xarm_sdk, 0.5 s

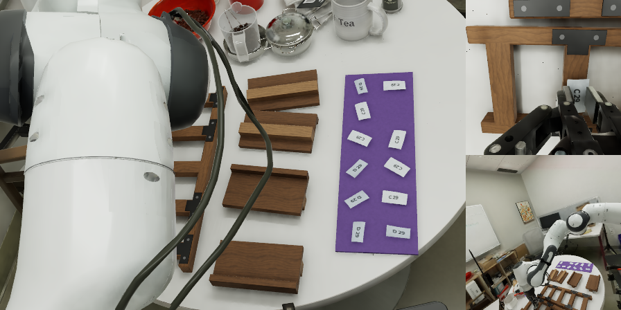R 733 139 50, 3 0 -100, -95 31 -3, 20. Camera -84 -175 853, 61 10 -79, -15 -96 -23
arm.set_servo_cartesian([732.8, 139.3, 49.6, -178.6, 0.7, -108.3])
arm.set_gripper_position(196)

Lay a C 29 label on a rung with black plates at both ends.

arm.set_servo_cartesian([731.7, 139.5, 42.1, -178.8, 0.8, -108.3])
arm.set_gripper_position(320)
